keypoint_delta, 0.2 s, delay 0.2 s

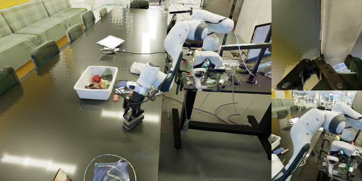R -47 731 766, -43 85 -30, 69 10 -72, 43. Camera 833, 0 58 82, 100 0 0

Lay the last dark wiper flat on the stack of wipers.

R495525500530506478475498534
